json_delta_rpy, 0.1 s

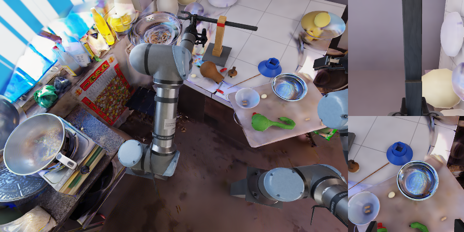R 371 -374 442, 49 -1 -87, -2 -100 0, 88. L 829 160 260, 100 -4 0, 0 0 -100, 17. Camera -108 3 973, 38 19 -91, 21 -97 -11

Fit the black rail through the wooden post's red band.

{"left": {"position": {"x": 1.0, "y": 5.3, "z": -0.1}, "grip": 0.00}}
